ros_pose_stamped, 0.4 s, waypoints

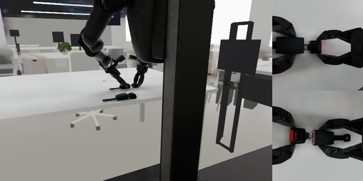R 526 -115 14, -2 35 -94, 100 5 -1, 51. L 529 -24 14, 2 -61 -79, -100 -3 0, 50. Camera -782 470 373, 88 -39 -27, -41 -91 0
right_pose: {position: {x: 0.5259, y: -0.1154, z: 0.0144}, orientation: {x: -0.680, y: -0.712, z: -0.120, w: 0.129}}
right_gripper: {position: 0.0507}
left_pose: {position: {x: 0.5287, y: -0.0244, z: 0.0139}, orientation: {x: 0.678, y: -0.660, z: 0.232, w: 0.226}}
left_gripper: {position: 0.0498}

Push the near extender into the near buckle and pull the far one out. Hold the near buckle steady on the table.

right_pose: {position: {x: 0.5306, y: -0.1409, z: 0.0162}, orientation: {x: -0.685, y: -0.707, z: -0.119, w: 0.127}}
right_gripper: {position: 0.0276}
left_pose: {position: {x: 0.5290, y: -0.0229, z: 0.0137}, orientation: {x: 0.678, y: -0.659, z: 0.232, w: 0.228}}
left_gripper: {position: 0.0308}
